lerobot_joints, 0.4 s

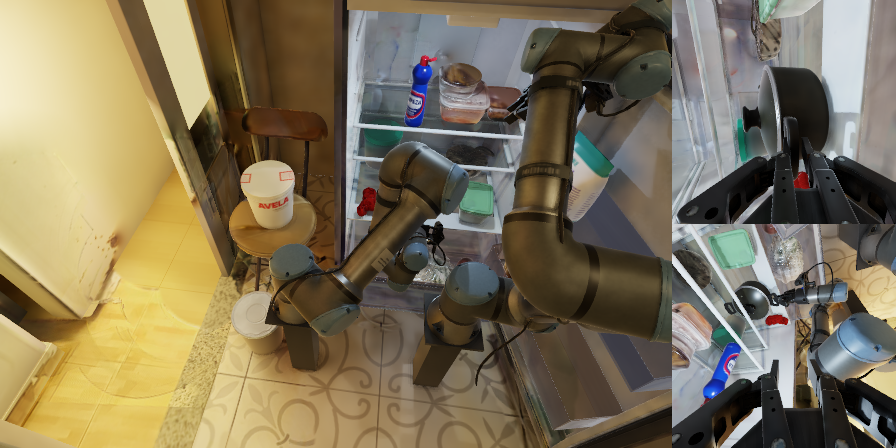R joints -99 -63 -91 -106 120 99, 298 -271 859, 21 47 -86, -95 29 -7, 36. L joints -132 -152 -125 74 128 76, 441 -114 340, 95 -1 -31, -31 3 -95, 16. Camera -538 38 1384, 64 9 -77, 14 -99 0
{"right_j1.pos": -98.6, "right_j2.pos": -63.4, "right_j3.pos": -91.5, "right_j4.pos": -105.7, "right_j5.pos": 120.0, "right_j6.pos": 99.2, "right_grip.pos": 41, "left_j1.pos": -131.7, "left_j2.pos": -152.4, "left_j3.pos": -124.6, "left_j4.pos": 74.2, "left_j5.pos": 128.4, "left_j6.pos": 75.5, "left_grip.pos": 18}

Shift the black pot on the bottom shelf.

{"right_j1.pos": -98.6, "right_j2.pos": -63.4, "right_j3.pos": -91.5, "right_j4.pos": -105.7, "right_j5.pos": 120.0, "right_j6.pos": 99.2, "right_grip.pos": 41, "left_j1.pos": -133.0, "left_j2.pos": -152.1, "left_j3.pos": -124.6, "left_j4.pos": 73.3, "left_j5.pos": 129.3, "left_j6.pos": 74.6, "left_grip.pos": 43}
